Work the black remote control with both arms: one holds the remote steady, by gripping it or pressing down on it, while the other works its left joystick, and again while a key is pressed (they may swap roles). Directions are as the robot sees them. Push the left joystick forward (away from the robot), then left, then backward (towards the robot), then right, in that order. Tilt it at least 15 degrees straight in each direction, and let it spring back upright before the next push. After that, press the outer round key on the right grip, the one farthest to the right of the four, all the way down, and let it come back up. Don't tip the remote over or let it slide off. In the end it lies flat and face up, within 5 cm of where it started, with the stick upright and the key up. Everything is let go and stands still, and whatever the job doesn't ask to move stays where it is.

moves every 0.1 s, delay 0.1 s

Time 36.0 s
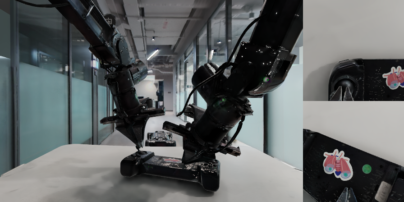C501 R520536356466574558593536508000 L496531370527593526592483465004

R504511491495500498500 L498502496
R504511490496500498500 L499501498
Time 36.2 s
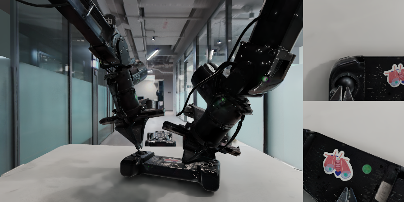C501 R520536356466574558593536508000 L496531370526593525592483466004

R504511490496500498500
R504511491495500497500
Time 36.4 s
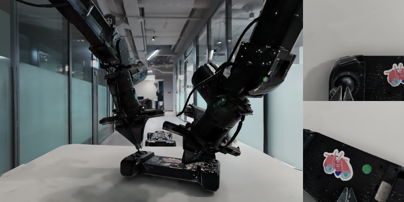C501 R520536356466574559593536508000 L495531370526593524592483466004

R504511491495500497500
R504511490495500497500
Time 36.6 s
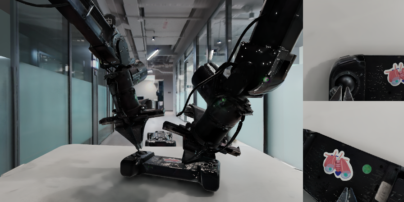C501 R520536356466574558593536508000 L495531369526593524592483466004

R504511490495500498500
R504511490495500498500
